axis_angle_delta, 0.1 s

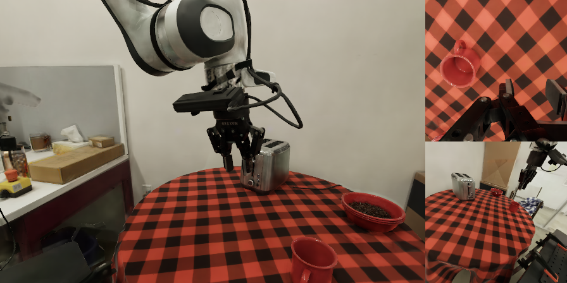R 457 -41 253, 9 -9 -99, -7 99 -10, 42. Camera 110 -308 424, 69 68 -25, 71 -71 0

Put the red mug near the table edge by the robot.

position: 3.1 -3.8 -2.6; rotation: 0.66 0.66 0.35 2.7; gripper: 4.3
